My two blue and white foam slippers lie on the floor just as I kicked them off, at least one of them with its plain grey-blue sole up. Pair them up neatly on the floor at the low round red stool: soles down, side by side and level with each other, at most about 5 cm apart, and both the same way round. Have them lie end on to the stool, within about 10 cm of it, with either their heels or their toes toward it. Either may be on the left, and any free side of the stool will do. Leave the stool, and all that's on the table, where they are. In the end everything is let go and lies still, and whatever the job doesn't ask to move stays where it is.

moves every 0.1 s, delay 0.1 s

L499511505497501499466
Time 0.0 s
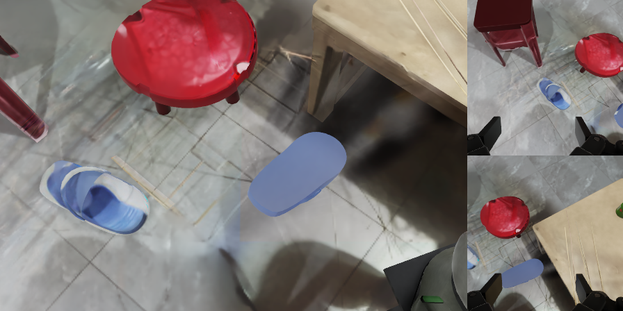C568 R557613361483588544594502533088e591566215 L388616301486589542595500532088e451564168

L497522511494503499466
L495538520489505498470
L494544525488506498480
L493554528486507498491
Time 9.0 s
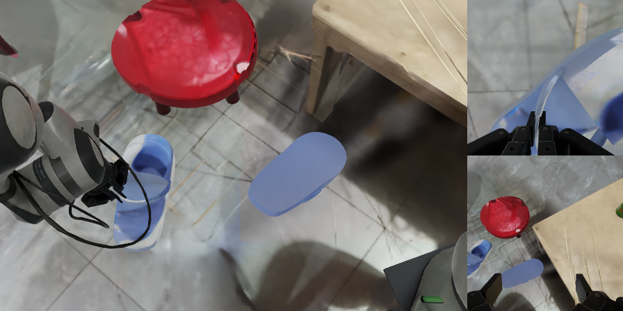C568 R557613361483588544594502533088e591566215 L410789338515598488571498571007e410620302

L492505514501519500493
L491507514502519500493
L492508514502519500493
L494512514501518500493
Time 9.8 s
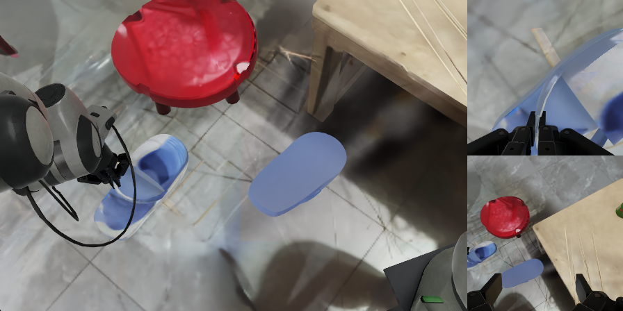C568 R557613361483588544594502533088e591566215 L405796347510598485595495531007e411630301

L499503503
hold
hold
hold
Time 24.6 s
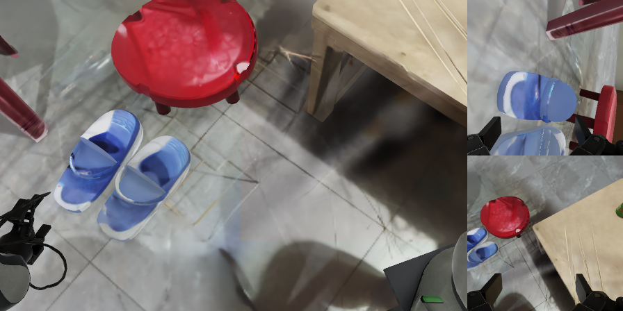C568 R557613361483588544594502533088e591566215 L369783330515555582509416554088e374627283

hold
hold
hold
hold
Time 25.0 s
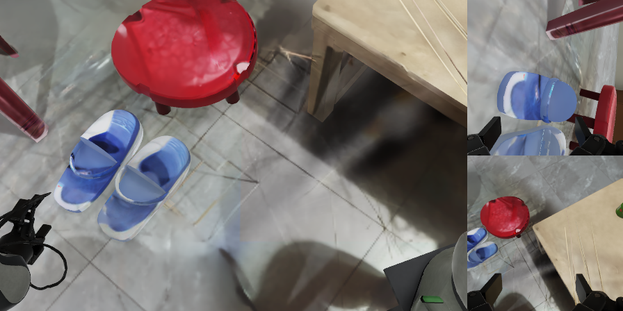C568 R557613361483588544594502533088e591566215 L369783330515555582509416554088e374628283

hold
hold
hold
hold
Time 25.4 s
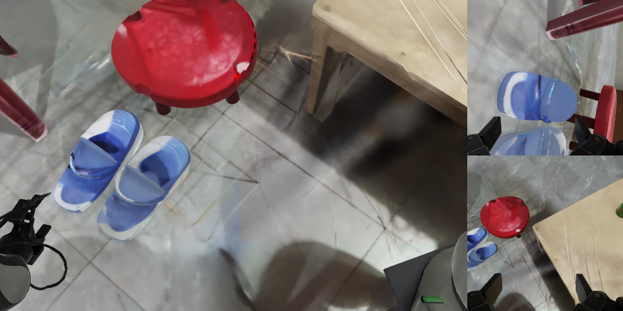C568 R557613361483588544594502533088e591566215 L369783330515554582509416554088e374628283

hold
hold
hold
hold
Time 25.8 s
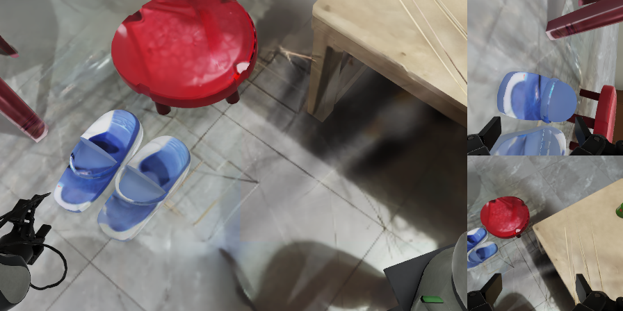C568 R557613361483588544594502533088e591566215 L369783330515554582509416554088e374628283

done
